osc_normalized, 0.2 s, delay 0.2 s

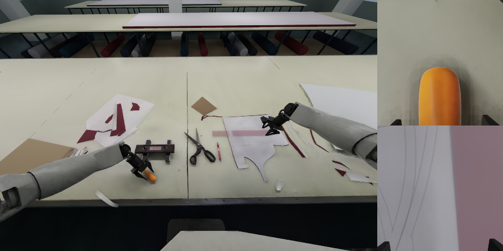R 653 -468 94, 1 27 -96, 100 -7 -1, 62. L 378 298 29, -42 -56 -71, -80 60 0, 51. Base. Head 0 51. Camera 158 60 772, 63 0 -78, 0 -100 0

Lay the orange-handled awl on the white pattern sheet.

[-0.150, -0.281, 0.044, -0.013, 0.008, -0.058, -0.49, -0.001, -0.002, -0.001, 0.000, 0.000, 0.000, 0.77, 0.000, 0.000, 0.000, 0.000, 0.000]
